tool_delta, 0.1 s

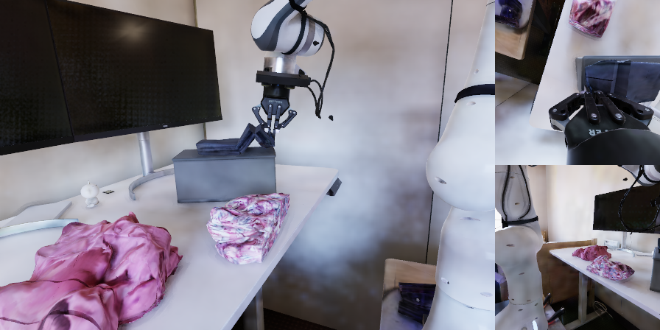R 64 121 859, -15 99 0, -99 -15 6, 10. Camera 291, -1 23 97, 100 4 0

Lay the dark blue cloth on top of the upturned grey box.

R508493502500499499491
